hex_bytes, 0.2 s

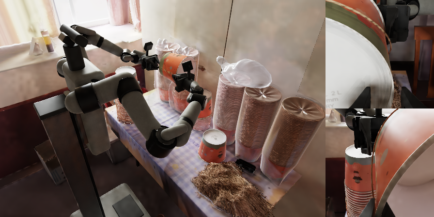R 55 516 968, -60 1 80, 80 0 60, 4. L -24 516 1073, 61 1 -79, -79 0 -61, 24. Camera 991, 0 59 80, 100 0 0

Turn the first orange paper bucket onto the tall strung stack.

800800800800800800FAB7FC800814800800800BC0
